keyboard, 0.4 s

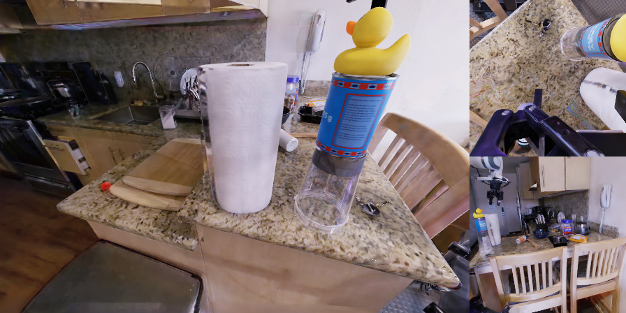R 215 -56 367, 2 98 -21, -83 -10 -55, 77. Camera 303, -1 53 85, 100 2 0

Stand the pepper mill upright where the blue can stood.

> d26 f20 w47 i2 q2 j1
